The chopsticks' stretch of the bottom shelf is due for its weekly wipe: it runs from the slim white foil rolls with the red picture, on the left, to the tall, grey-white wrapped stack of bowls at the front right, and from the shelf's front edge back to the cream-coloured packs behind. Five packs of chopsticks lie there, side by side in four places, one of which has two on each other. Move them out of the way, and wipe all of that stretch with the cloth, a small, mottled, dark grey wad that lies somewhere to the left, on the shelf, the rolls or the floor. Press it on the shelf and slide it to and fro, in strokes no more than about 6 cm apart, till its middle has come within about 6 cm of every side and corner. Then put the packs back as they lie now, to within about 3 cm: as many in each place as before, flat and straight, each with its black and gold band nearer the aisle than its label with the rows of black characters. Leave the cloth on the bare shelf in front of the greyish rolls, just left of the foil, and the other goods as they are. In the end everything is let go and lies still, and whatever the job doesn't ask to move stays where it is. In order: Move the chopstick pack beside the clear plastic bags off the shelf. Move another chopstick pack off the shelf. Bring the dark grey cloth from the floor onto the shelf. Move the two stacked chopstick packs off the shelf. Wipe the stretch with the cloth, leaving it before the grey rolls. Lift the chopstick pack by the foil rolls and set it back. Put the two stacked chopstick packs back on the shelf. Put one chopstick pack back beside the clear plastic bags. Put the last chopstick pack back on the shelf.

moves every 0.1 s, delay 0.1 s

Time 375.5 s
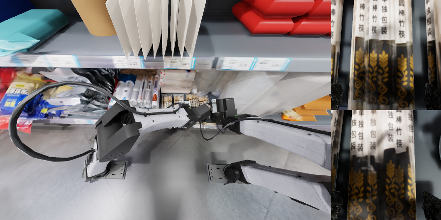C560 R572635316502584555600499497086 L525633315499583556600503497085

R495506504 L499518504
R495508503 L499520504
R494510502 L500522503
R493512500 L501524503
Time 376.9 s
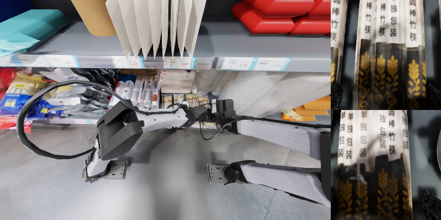C560 R573638318504581558600498496085 L523636316497582557600504499085

R490506495497497502486 L505518500500501497486
R492505496498497502492 L502516499499501498493
R496504496 L501509498
R496504496 L501508498
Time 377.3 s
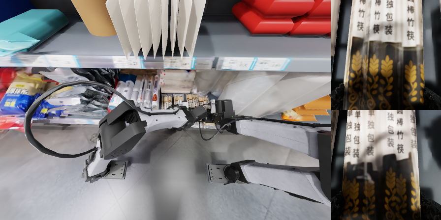C560 R572638318502582558600499498072 L524638317498582557600502500071

R496504496 L501508498
R496504496 L501508498
R496504496 L501508498
R497504496 L501508498
R497504496 L501508498
R496504496 L501508498
R496504496 L501508498
R497504496 L501508498
R497504496 L501508498
R500501496498499501460 L499503498498501499460
R502498497498499501460 L497498499498501499460
R504498497498500500460 L497498498498501500460
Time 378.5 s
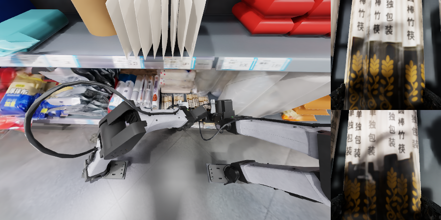C560 R571638318501582558600500498068 L524638317499582558600502499069

R503498497498500500460 L498498497498501499460
R502499497498499500460 L499492496498501499460
R503498497 L500486495
R503499497 L499474494
R502499497 L497461495
R500489495 L497443491
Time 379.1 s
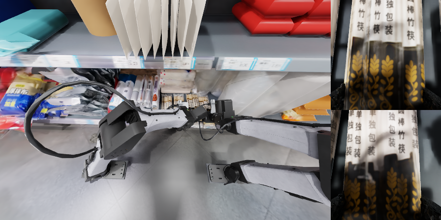C560 R571638318501582558600500498068 L524638317498582557600502499069

R497479493 L497426487
R497480495 L498429490
R501469498 L496436480503503496490
R502456503503502499490 L490448469503504497490
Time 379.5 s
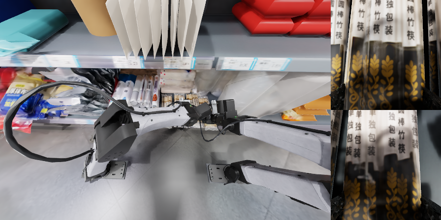C560 R571636314500585553600500500068 L524629314498584554600504498069

R502444504505502500490 L485458459502506498490
R502451509507502499490 L486466469502504499490
R498459499506502499490 L482470472503504498490
R495468487504503499490 L478472472503503497490
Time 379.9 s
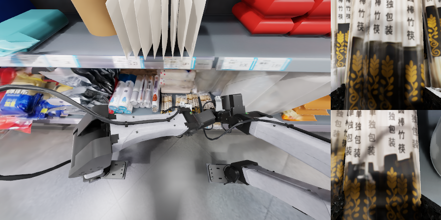C560 R571626313499585553600501500068 L523623302502584554599504490069

R491466480505503499490 L473473467503504496490
R495468488507505499490 L485469476504503494490
R494476486507507498490 L487469477505503492490
R491483481506508497490 L483472477505503492490
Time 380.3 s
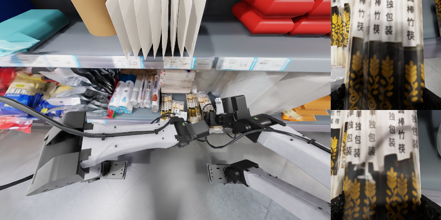C560 R566620305496586552600502504068 L515623291502585553599507485069

R485485475506508498490 L474476471504504494490
R493487482507509498490 L482475479504503493490
R494490483506511498490 L484474480505502492490
R490491484506511498490 L481477479504502492490
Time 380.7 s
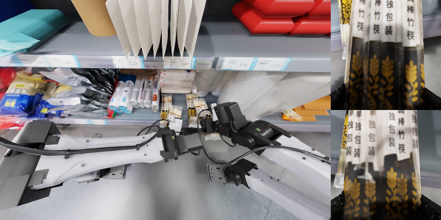C560 R558618295495586551600502507068 L507621282505585552598507479069

R482491480507510498490 L474479473504503494490
R490489488508511499490 L481478480504502494490
R490487491509513500490 L480478480505501494490
R487486491510513500490 L474482479505500495490
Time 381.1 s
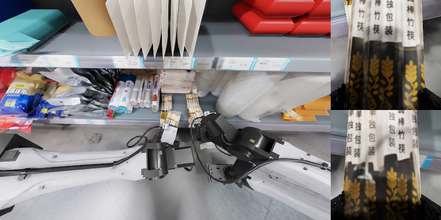C560 R550620286496587549600500508068 L502620272511585551596504473069

R478485487510510500490 L466484474505500497490
R483483495510510501490 L473483481505500497490
R484481495511511503490 L471483484505497498490
R483481490511510503490 L467485483505496498490
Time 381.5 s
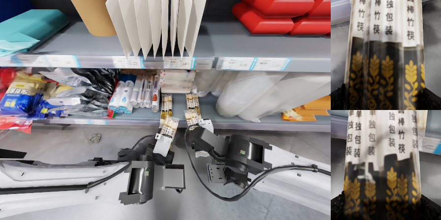C560 R543621278497588548600498508068 L496620262515585550595501469069

R477483482511507502490 L460487478505495499490
R484483491510508502490 L465486485505496499490
R488484489511507503490 L465490488506494499490
R490484485511506503490 L463494488506493500490
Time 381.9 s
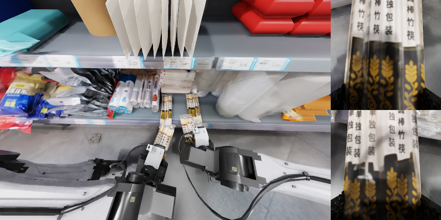C560 R536620269497587548600498509068 L489620253516585550595500469069

R487485475511502503490 L459498482506493500490
R490485486510504503490 L467495490506494500490
R492489487510504504490 L473505500506493499490
R491493485511503504490 L479517507505493499490
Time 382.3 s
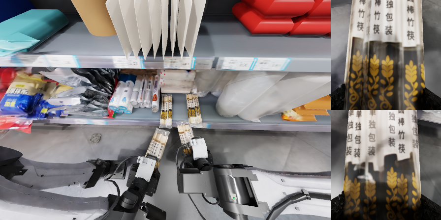C560 R532621258495587548599499513068 L482622244515585551596500471069

R488497476511500503490 L481529507505495500490
R489494486510501504490 L491520504505498498490
R491504498510504505490 L498522503504499496490
R493514506509505506490 L503525504503499495490
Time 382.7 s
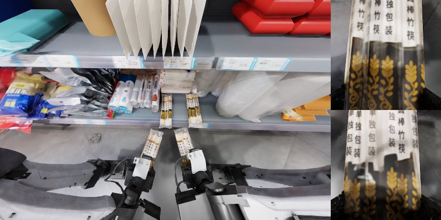C560 R530624248494587549598497518068 L476632245510584553597504475069

R493527506509503505490 L501534506504499496490
R492522506509502506490 L502525507504499496490
R489524507509501508490 L505524506503500495490
R486527507508502509490 L507526505503500494490
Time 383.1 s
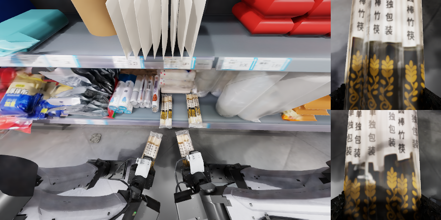C560 R532633247498587550599494516068 L475644245509584553597505476069

R488535509508502508490 L504534506504500496490
R488525509508501508490 L503525506504501496490
R485524508507501510490 L506524505504501495490
R484527507507501510490 L508526505503501494490
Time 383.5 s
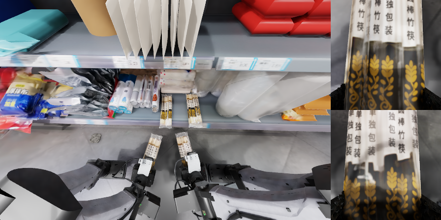C560 R532644248498586551599493515068 L475656245509584553597505476069

R487536508508501508490 L506534506504500496490
R488526508508501508490 L503524507504500496490
R486526507507501510490 L506520506504501495490
R483528506506501511490 L508519505504501495490
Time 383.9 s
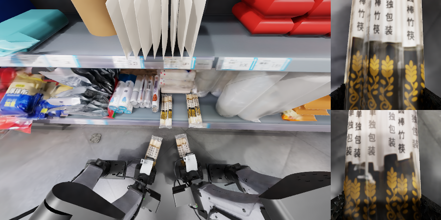C560 R533656248499586551599493515068 L475667244509584553597504477069

R487536507507501509490 L505525506504501497490
R489526508507501508490 L504517507505501497490
R487522507507501509490 L510509505504501496490
R485519506506500510490 L513503503504501495490
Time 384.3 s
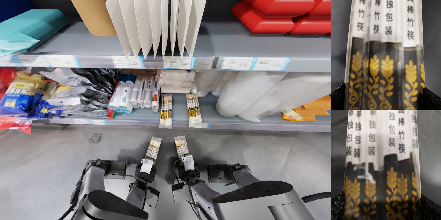C560 R532668248498586551599493515068 L473677245509584553597504477069

R489521507507501508490 L511503504504501496490
R489518507507501507490 L506502506505501498490
R487511506507501508490 L504499507505501499490
R485508506507500508490 L504498506505501499490
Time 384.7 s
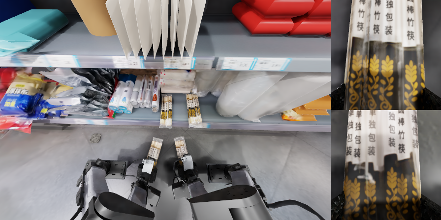C560 R532676248498586551599494515068 L475680245512584553597501477068

R487506506507500508490 L504497505504501499490
R490506507507501506490 L504498504503501499490
R492505508507501506490 L504498503
R491504508507501505490 L503498503
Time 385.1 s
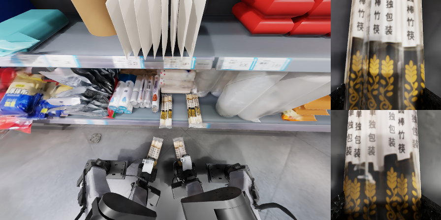C560 R531679248495586551599497515068 L475681245513583554597500477068

R492505507506501505490 L503499503
R493506506505501504490 L503499502
R494504505505501504490 L503498502
R495502503504501503490 L503498501
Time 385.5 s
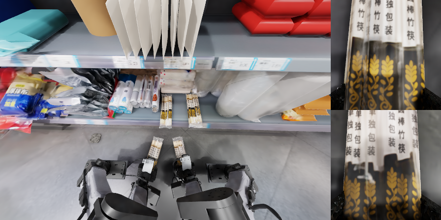C560 R530681249494584554599498515068 L475681246513582555597500477068

R496501503503501503490 L502497501
R496501502503500503490 L503497501
R496501502503500503490 L502497501
R496501503503500503490 L502497501
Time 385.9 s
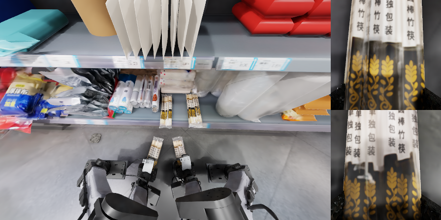C560 R530681249494584554599498514068 L476681246514582555597500476068

R496500502502500502490 L500497502
R497500502 L499497502
R497499502 L499497502
R498499502 L499497502
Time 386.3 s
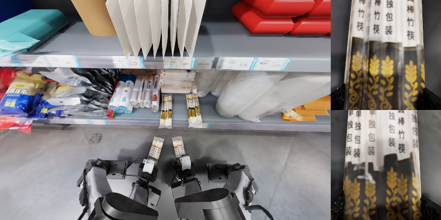C560 R529681249493583555599499514068 L476681246514582555597500476068

R499499502 L499497501
R499499502 L499498501
R499499502 L499498501
R499499502 L500498500
L501498500
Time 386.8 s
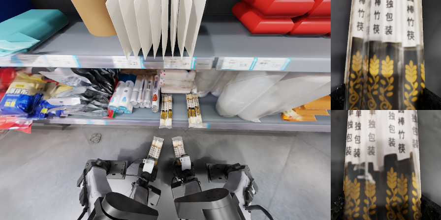C560 R529681249492583555599500514068 L476681246513582555597501476068

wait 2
R502499501
R502499501
R502499501
R502499501
R502499501
R502499501
R502499501
R502499502
R502499502501501500527 L500500500501500500526
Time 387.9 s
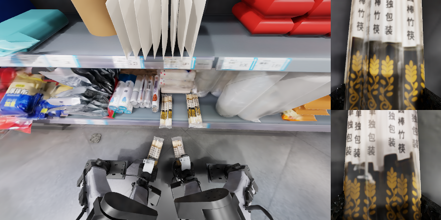C560 R528681249491583555599501514068 L476681246513582555597501476068

R502499501501500500527 L500500500501500500526
R501499501501500500524 L500500501501500500523
hold
hold
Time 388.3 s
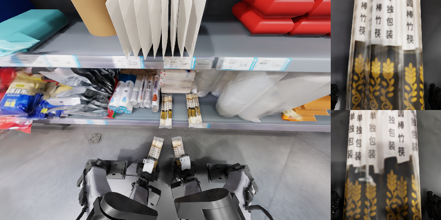C560 R528681250491582556599501514093 L476680246513582556597501476093

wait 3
L497493500
L496485501
L496477501
L495472501
R502494499 L492467508500500503500
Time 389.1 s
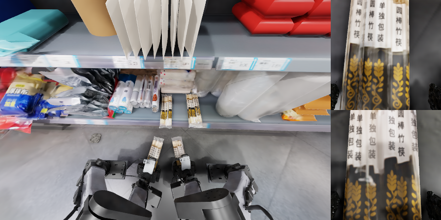C560 R528681250491582557599501514093 L479676245516582555597497476093

R504488500 L490463514500500505500
R503486500 L490467515500500506500
R502481499 L490471523500501509500
R500480499 L490474528499503511500
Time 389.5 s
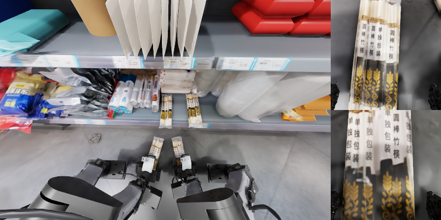C560 R529679250491582557599500514093 L480664248517582555597494478093

R500479499 L491473533498503511500
R501484499 L491481523498505510500
R502473505 L491477526496507511500
R503462511 L489471533494508513500
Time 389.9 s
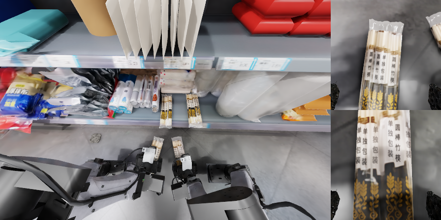C560 R528674250490582556599502514093 L480654258512582555598498481093

R503452528 L479462542490509512500
R504452544 L472460540488514512500
R506458545501499495500 L466471526487518511500
R505462536502498493500 L463483514487521512500
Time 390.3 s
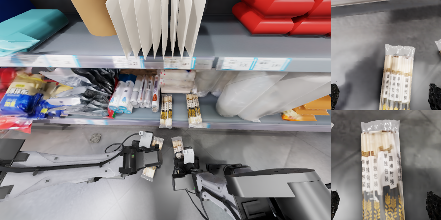C560 R529660260491582556600506507093 L474640274507586551598503483093

R503465526502497493500 L462491506486522511500
R501474517501496495500 L471499499488519509500
R498469516502500497500 L472500497489516506500
R498463516502503498500 L471500496489515504500
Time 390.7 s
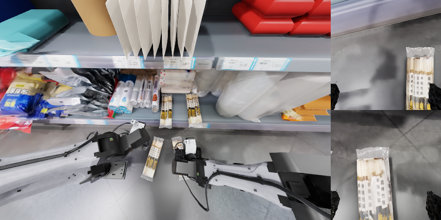C560 R531651268496582558600501505093 L462634281504590543596509473093

R496455519503506499500 L464497500488513502500
R497462516503505500500 L475498498490512501500
R506465516503503498500 L477500494491511499500
R514466518502503497500 L475501492491510498500
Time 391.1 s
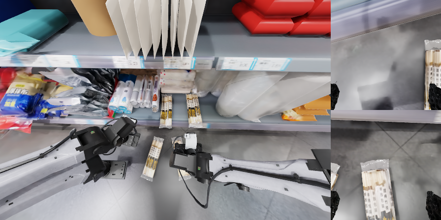C560 R530641273499581559600502499093 L450632283501593536595511469093

R515459523502504499500 L467498495492506496500
R507464519 L479500494494507496500
R510467519 L481502490494507494500
R516470521500497499500 L479503489494504492500
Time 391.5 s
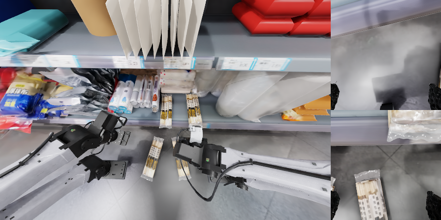C560 R536632279504581559600501492093 L437630283500595531596509472093

R520466526499497500500 L470501491496499491500
R511472519499495501500 L483502493497503492500
R505475521498493501500 L486503492498504491500
R504478527498493501500 L484503493499502489500
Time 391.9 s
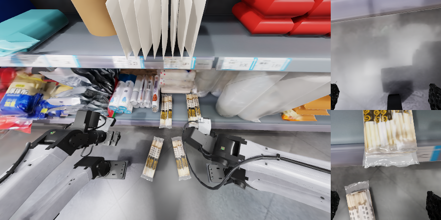C560 R544625286508581558599499489093 L425629280499596527598506482093

R506475537498494503500 L474502493501496488500
R498477529500493504500 L487501498503502490500
R490480526502491505500 L488500501505504490500
R485485526503491506500 L483500503506503490500
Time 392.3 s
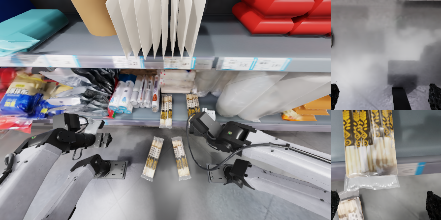C560 R551622294511583554599494488093 L414630276501597524600500495093

R486486533503493506500 L471500502506496490500
R484486531504495507500 L480497509508501492500
R481485531506494508500 L476497516512503495500
R480484531507494508500 L469499519515502496500
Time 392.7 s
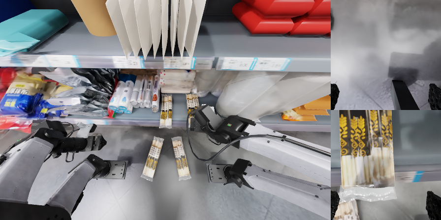C560 R552622298511585551599492491093 L407633271509598519599490506093

R482484534507495508500 L457502519516498497500
R481484531507496508500 L463499523516501500500
R481483528508496508500 L462503526518503503500
R482484526508496508500 L458507527521503504500
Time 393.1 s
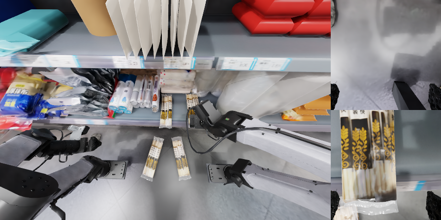C560 R552623302511586550599492492093 L399636270515597521597482513093

R483484527508496508500 L451512526521501503500
R483484526508496508500 L458508525519502505500
R482484525508496508500 L458509528521504507500
R482483525508496508500 L457513529523505508500
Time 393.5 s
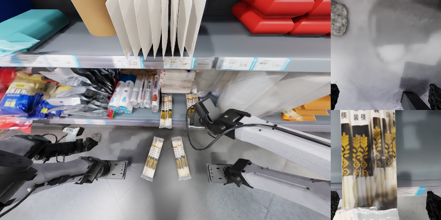C560 R552623305510586550599493492093 L390642271517594529596478515093

R483483526508497507500 L453520529524504506500
R483483524508497507500 L460513527522504507500
R483484523508497507500 L458512528523505509500
R484484521508497508500 L457514529524505509500
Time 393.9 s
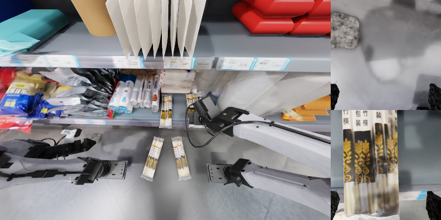C560 R551623307510586550599493493093 L381649274518591538596475512093

R484484522508497508500 L455521528524505508500
R484483521508497508500 L463515525521505508500
R484483520508497507500 L463513525522505508500
R484483520508497507500 L464512525522504508500
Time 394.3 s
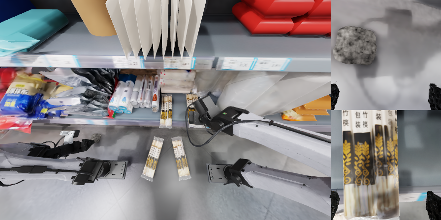C560 R552623307510586550599493493093 L372657277518586548597475508093

R484484519508497507500 L465515523522504507500
R484484519508497507500 L471512521520503506500
R486486517507498506500 L476506519519503506500
R490490512505498505500 L479504518518503506500
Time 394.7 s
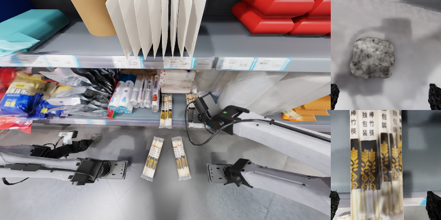C560 R550621310507585553600496494093 L365664280518581555597477504093

R494494507503499503500 L482503517516503505500
R497498503 L485503516515502504500
L486502515515502504500
L487501514514502504500
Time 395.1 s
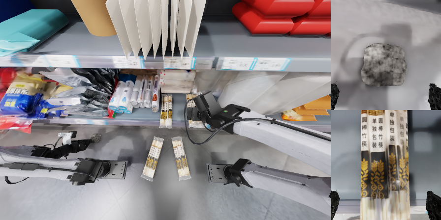C560 R548619312503583556600500495093 L361666282517579560598478501093

L487502513514502503500
L488501513514502503500
L490501512513501503500
L494498511513501503500
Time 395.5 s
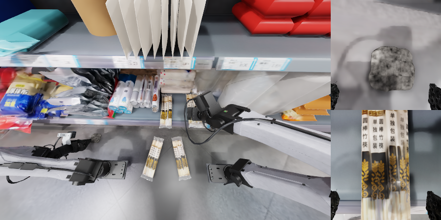C560 R547619312503583556600500495093 L358668283517577562598479500093

L495497511512501503500
L495497511511501503500
L495497511511501502500
L495497510511501502500
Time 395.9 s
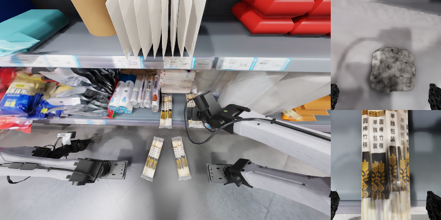C560 R547619312503583556600500495093 L358669283517576563598479499093

L496497510511501502500
L497497509510501502500
L497495508508500502500
L498495507506500501500
